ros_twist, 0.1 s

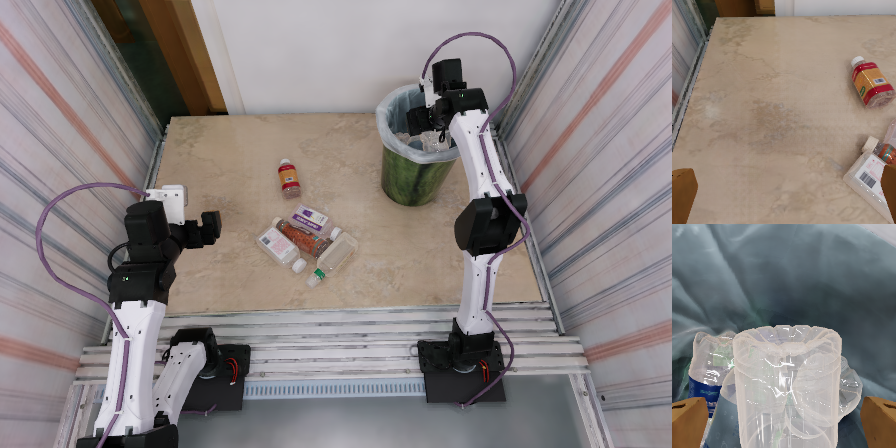R 546 -260 246, 61 -3 -79, 15 -98 16, 77. L 258 313 264, 82 3 -56, 4 -100 0, 92. Camera -161 -1 969, 49 -1 -87, -2 -100 0

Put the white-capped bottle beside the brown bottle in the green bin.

right_twist: {linear: {x: -0.141, y: 0.020, z: 0.187}, angular: {x: 0.26, y: -0.04, z: -0.40}}
right_gripper: {position: 0.078}
left_twist: {linear: {x: 0.000, y: 0.000, z: 0.000}, angular: {x: 0.00, y: 0.00, z: 0.00}}
left_gripper: {position: 0.092}
